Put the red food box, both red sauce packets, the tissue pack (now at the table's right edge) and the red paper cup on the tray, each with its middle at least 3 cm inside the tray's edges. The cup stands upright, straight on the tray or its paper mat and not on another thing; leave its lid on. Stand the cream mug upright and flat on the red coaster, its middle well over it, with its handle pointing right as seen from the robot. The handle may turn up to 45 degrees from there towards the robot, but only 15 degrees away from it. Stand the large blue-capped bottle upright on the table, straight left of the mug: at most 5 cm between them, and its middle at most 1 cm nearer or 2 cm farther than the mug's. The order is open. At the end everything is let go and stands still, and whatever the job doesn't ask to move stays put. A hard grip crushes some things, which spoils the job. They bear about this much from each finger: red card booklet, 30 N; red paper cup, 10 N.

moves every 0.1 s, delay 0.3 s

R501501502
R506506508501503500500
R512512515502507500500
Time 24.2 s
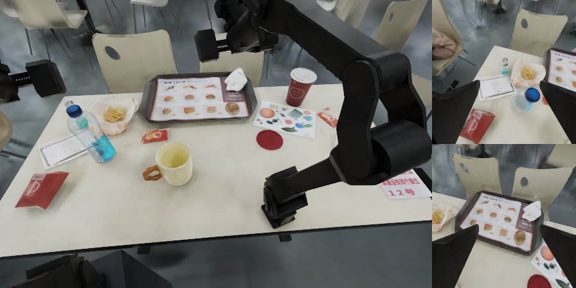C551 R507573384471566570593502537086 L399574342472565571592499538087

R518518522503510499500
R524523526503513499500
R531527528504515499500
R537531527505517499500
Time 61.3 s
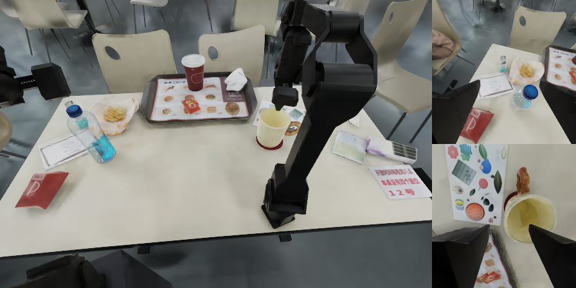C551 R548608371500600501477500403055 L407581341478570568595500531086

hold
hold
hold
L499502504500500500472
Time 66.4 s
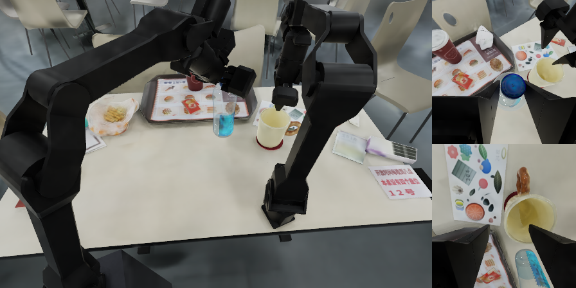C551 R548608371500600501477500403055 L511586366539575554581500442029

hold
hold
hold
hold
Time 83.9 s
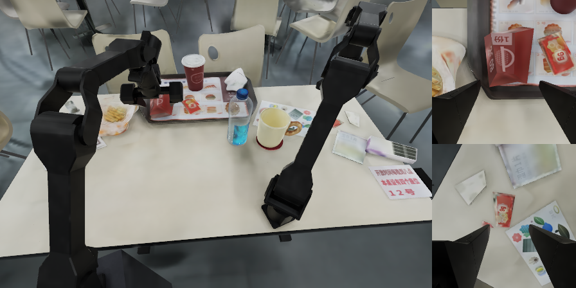C551 R602618388510599487421500438055 L452624389498594535600500505085

hold
R500505500
R502511501
R502513501500501500500
R503513501
R502513502500501500500
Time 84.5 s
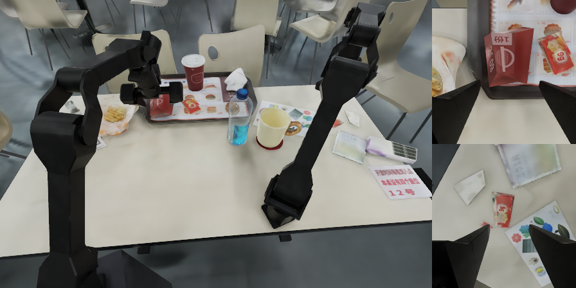C551 R602620388510599487421500438055 L452624389498594535600500505085

R502513501
R502513501500502500500
R502513501
R502513501
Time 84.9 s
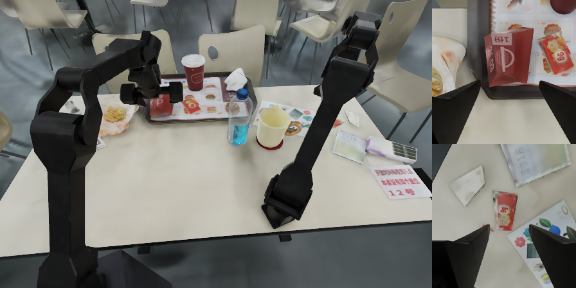C551 R602625389510599486421500439055 L452624389498594535600500505085

R502513501500501500500
R502514501
R502513501
R501513501
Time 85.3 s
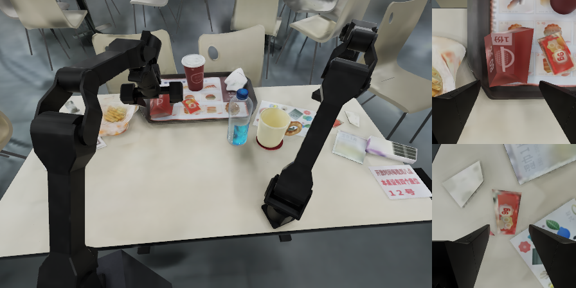C551 R603630389510599486419500441055 L452624389498594535600500505085

R501512500
R500509500
R500507500
R500507500
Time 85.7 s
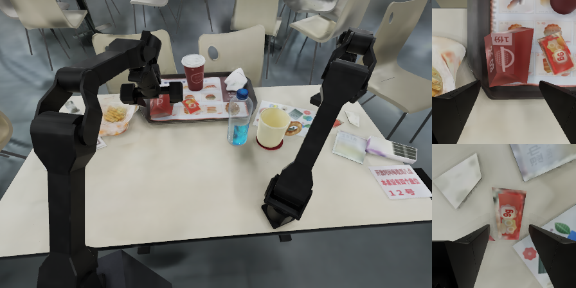C551 R604635389510599486419500441055 L452624389498594535600500505085

R500506500
R500505500
R500502500500500500495
R500501500500500500495
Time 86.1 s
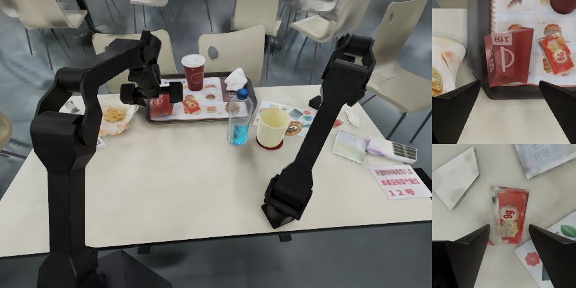C551 R604638389510599486419500441055 L452624389498594535600500505085

R500500500500500500490
R500500500500500500490
R500500500500500500495
R500500500500500500490
